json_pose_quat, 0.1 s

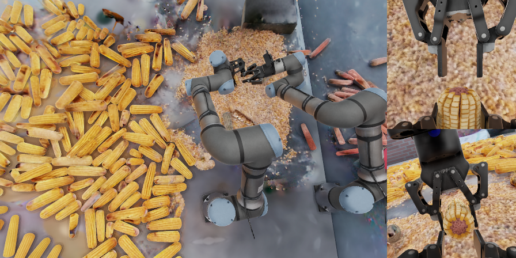R 690 84 97, -12 93 -34, 97 4 -23, 42. L 686 135 76, 5 -41 -91, -99 -12 1, 51. Camera 124 416 1240, 25 -2 -97, -8 -100 0
{"right": {"position": [0.690, 0.084, 0.097], "rotation": [0.474, -0.612, -0.544, -0.324], "gripper": 0.042}, "left": {"position": [0.686, 0.135, 0.076], "rotation": [0.143, 0.732, -0.647, 0.158], "gripper": 0.051}}

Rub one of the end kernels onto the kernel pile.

{"right": {"position": [0.699, 0.104, 0.121], "rotation": [0.547, -0.727, -0.371, -0.189]}, "left": {"gripper": 0.011}}
